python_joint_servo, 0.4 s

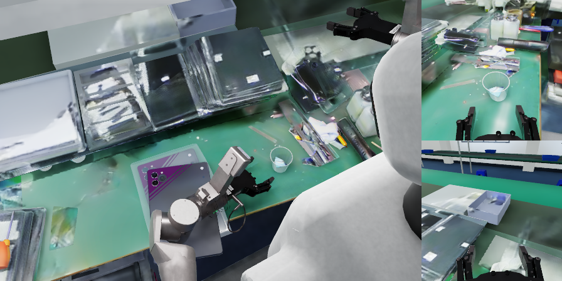R joints -15 29 28 -125 28 41 25, 469 -336 277, 93 26 -26, 27 -96 -2, 70. L joints 13 22 22 -105 3 6 -52, 296 -35 53, 20 -92 -35, -98 -21 0, 65. Camera -5 251 846, 47 -23 -85, -45 -89 0
right.servo_j([-0.255, 0.504, 0.495, -2.180, 0.482, 0.716, 0.433])
right.gripper.move(0.070)
left.servo_j([0.228, 0.379, 0.385, -1.836, 0.045, 0.111, -0.908])
left.gripper.move(0.065)

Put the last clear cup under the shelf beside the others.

left.servo_j([0.164, 0.269, 0.484, -1.690, 0.123, 0.073, -0.843])
left.gripper.move(0.066)
